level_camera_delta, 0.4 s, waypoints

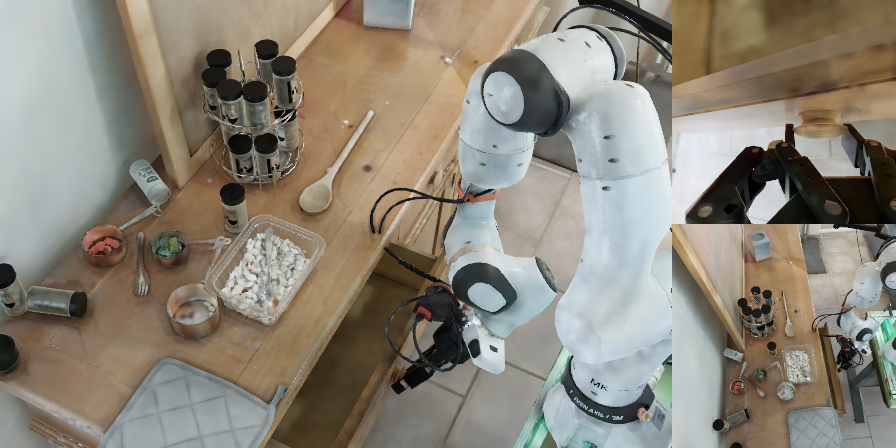R 123 1363 768, -66 73 -17, 39 52 76, 45. Camera 1462, 0 77 64, 100 0 0

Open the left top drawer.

R542498478496497494460
